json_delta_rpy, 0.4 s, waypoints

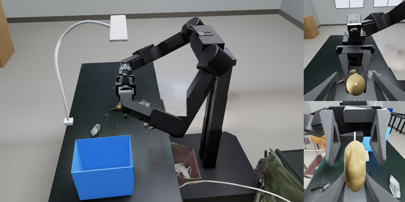R 432 43 214, 1 98 -22, 100 -1 0, 31. L 433 53 258, -1 -98 -21, -100 1 -1, 59. Camera 432 1384 1056, -9 -82 -56, -99 11 0

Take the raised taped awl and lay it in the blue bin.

{"right": {"rotation": {"roll": 0.0, "pitch": 0.0, "yaw": 0.1}, "grip": 0.00}, "left": {"position": {"x": -2.0, "y": -3.1, "z": -3.0}, "rotation": {"roll": -0.1, "pitch": 0.4, "yaw": 0.1}, "grip": 0.60}}
